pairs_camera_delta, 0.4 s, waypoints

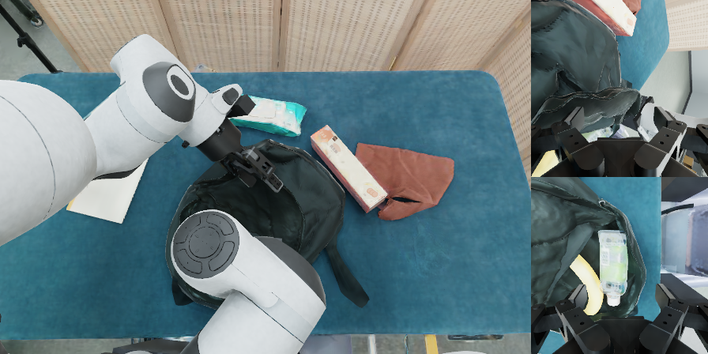R -51 188 649, 3 37 93, -6 93 -37, 85. L -3 14 677, 62 63 47, 56 7 -83, 85. Camera 841, 0 -37 -93

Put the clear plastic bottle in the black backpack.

R: position x=+60 y=-18 z=-22 rotation rx=+0.4 ry=-0.4 rz=+1.5 | L: position x=+0 y=+0 z=+0
